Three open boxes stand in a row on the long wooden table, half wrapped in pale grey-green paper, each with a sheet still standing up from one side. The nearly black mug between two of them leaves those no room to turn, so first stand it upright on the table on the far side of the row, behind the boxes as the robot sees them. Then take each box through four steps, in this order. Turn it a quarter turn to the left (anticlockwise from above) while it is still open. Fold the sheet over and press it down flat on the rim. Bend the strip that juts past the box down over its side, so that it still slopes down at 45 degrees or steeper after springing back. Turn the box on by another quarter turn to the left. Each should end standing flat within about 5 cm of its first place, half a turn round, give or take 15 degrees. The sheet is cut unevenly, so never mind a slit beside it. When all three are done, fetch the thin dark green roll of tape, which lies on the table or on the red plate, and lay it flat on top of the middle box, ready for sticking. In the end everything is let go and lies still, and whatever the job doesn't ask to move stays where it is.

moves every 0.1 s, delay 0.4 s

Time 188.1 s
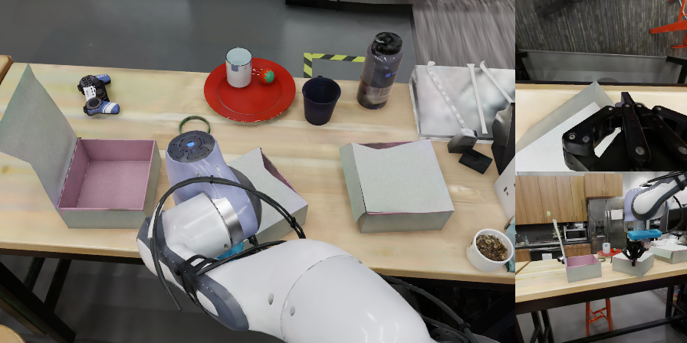C554 R479719357500600500400500506000e541616261

R549496499
R551497501
R547497503
R549498506
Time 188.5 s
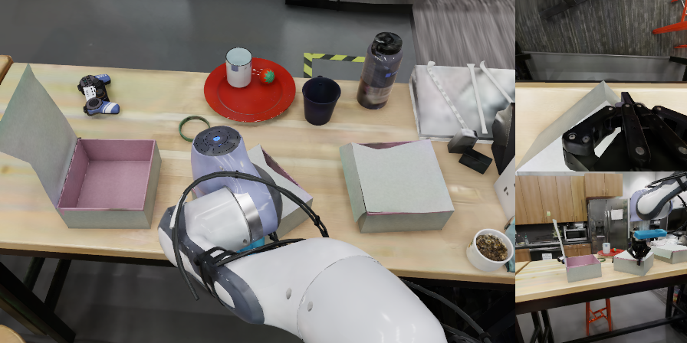C554 R489720359500600498400500507000e543617259

R550498509502498498500
R545498509502498498500
R546498512
R546498514
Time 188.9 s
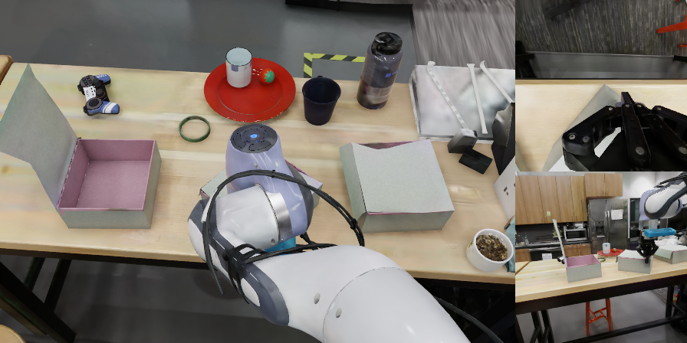C554 R500719359499600498400499507000e546617255

R542498514
R540498504
R538498494
R537498485
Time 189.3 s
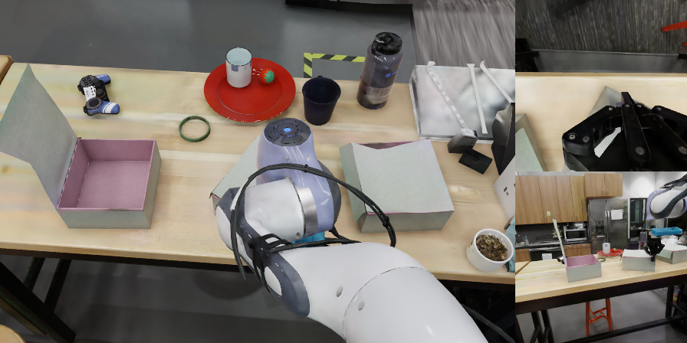C554 R512719363499600498400499506000e547617254

R538497479
R535496496
R531496515502499499500
R528497530
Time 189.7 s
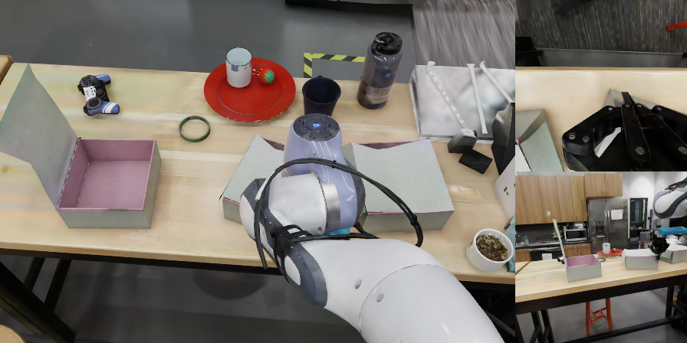C554 R524720365499600498400499506000e549617253

R526499542
R526500550501498497500
R525502554501498497500
R525502556501499497500
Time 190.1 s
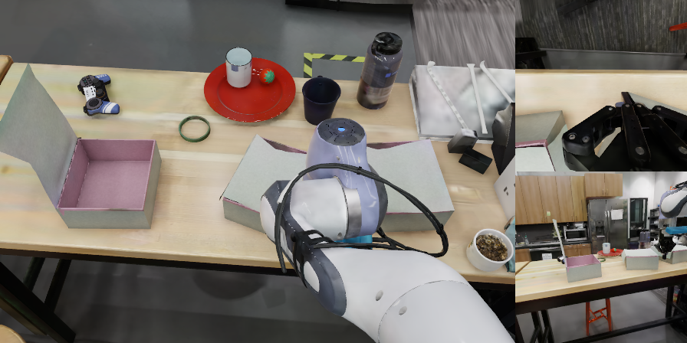C554 R533719363498600499400498506000e550618251

R525502557501499497500
R524502556
R524501556
R523501556
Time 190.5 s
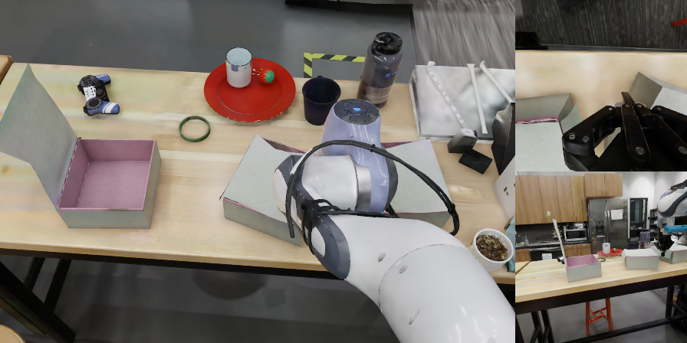C554 R539718374498600499400498506000e549617260

R522501555
R508501554
R494501553
R483500552
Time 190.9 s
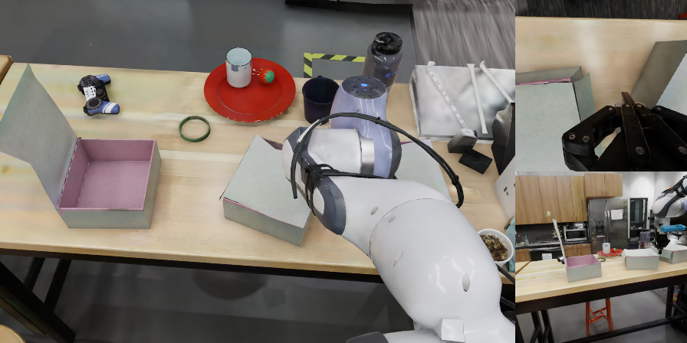C554 R546719388500600499400500506000e546617273

R484500538
R479500537
R476499537
R471498541
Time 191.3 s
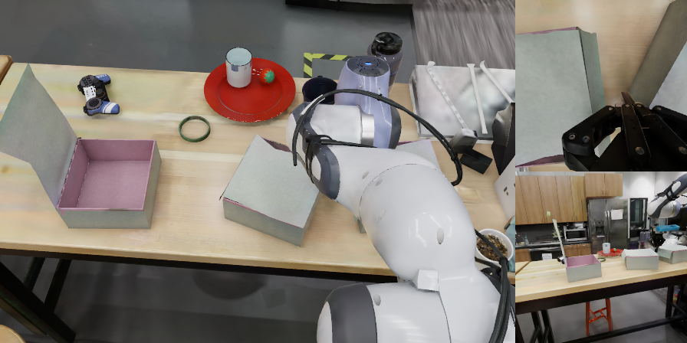C554 R549719400500600500400500506000e545619284

R476499533
R473500533
R470501534
R465500537
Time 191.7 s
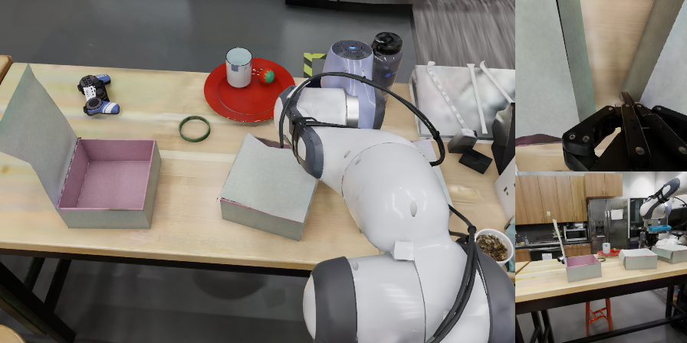C554 R543719411500600500400500504000e542622295

R473500529
R492497520
R510494512
R515477507
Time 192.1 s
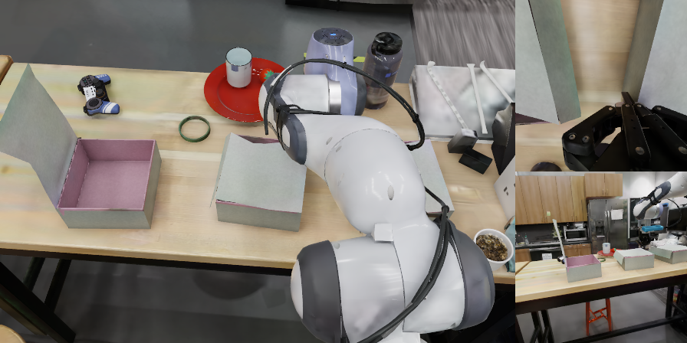C554 R535719420500600500400500503000e539626302

R514463505
R509452504501501501540
R506446502501500501540
R504460500501500501540
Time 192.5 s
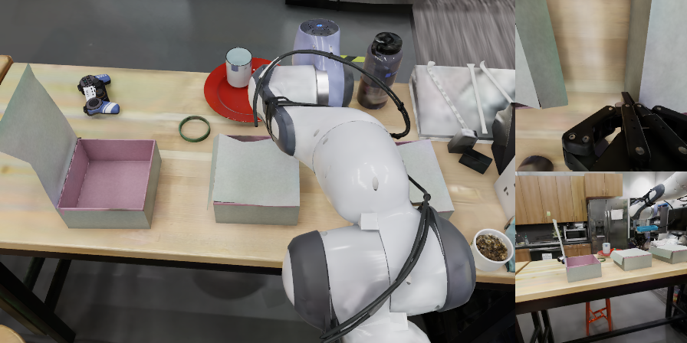C554 R532719425501600499400501504000e537629307

R503476500501500501531
R503490500500499500522
R503498500500499500513
R503499500
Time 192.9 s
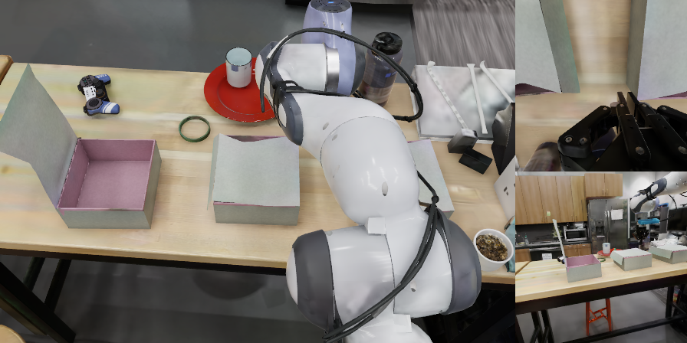C554 R535708426501600499400501506011e538628307

R503499501
R502499501
hold
hold
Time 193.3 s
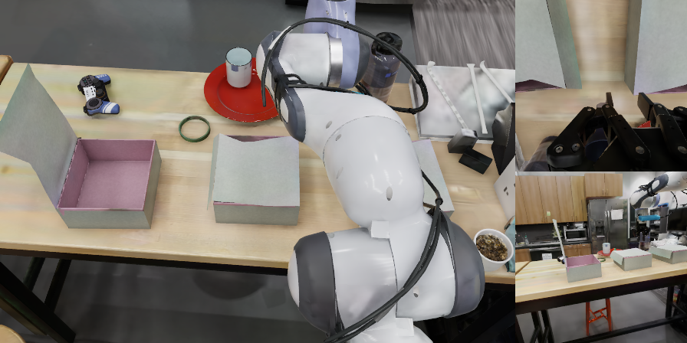C554 R535702426500600500400500506042e539628306

hold
hold
hold
hold
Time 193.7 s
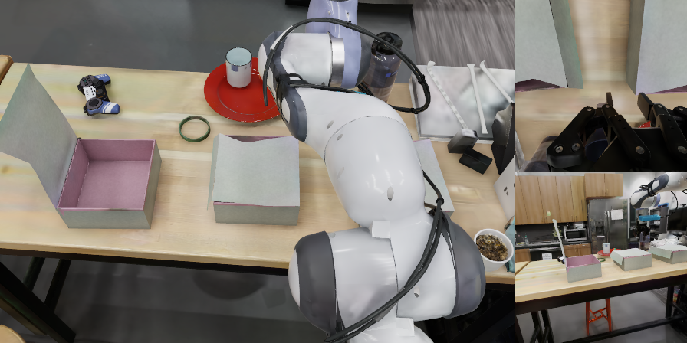C554 R536702426500600500400500505042e539628306

hold
hold
R497500499e499500499
R485501498501501498500e496498496
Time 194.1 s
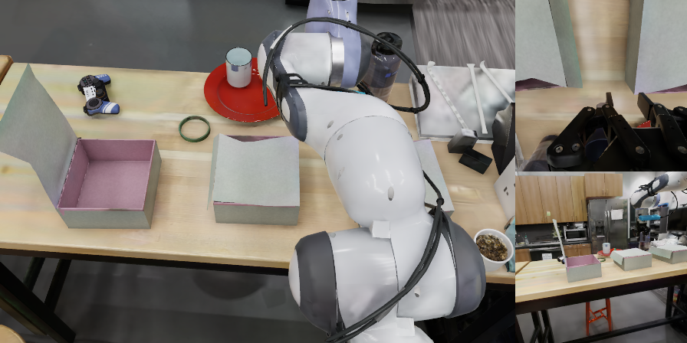C554 R535702426500600500400500505042e539628306

R467501495503502496500e492496491
R445502491505503494500e487493485
R425502485509504492500e483490477
R409502476512503492500e482486469
R399501465514503493500e484484461
R394500455517502495500e488482457
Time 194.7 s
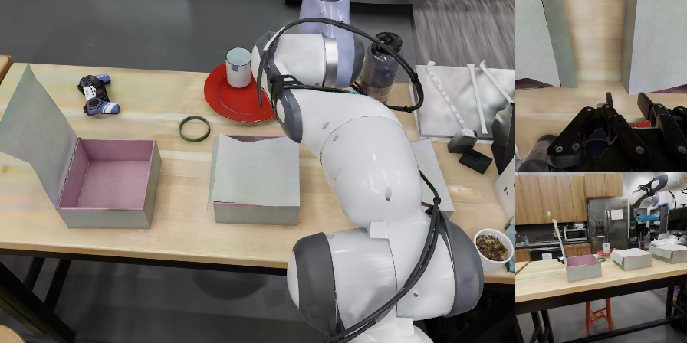C554 R531702426501600500400501504042e538627305

R393499446518501497500e493482454
R396499437519500500500e498483453
R401499431519499503500e503484454
R411499428517498506500e508485456
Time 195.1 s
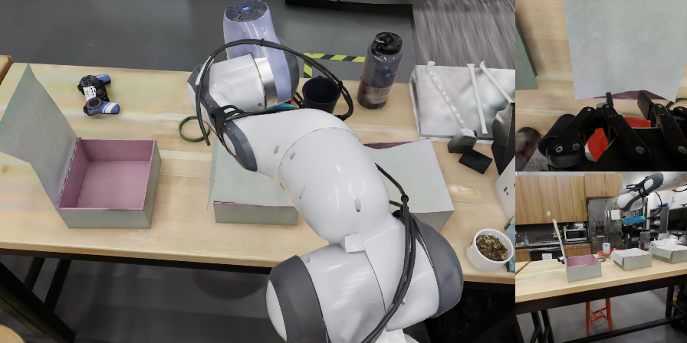C554 R501702421510599511401509505042e531625300

R423500428515497508500e511487461
R438500434513497508500e514489466
R456500445510498508500e514491472
R474501461507499507500e513493479
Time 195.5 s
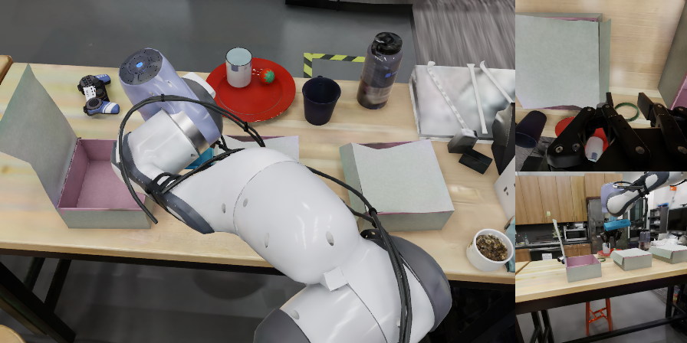C554 R469702407511596527401511504042e527622290

R491501478504500505500e511495486
R502501490503501503500
R505502496502502502500
R505502497502502502500
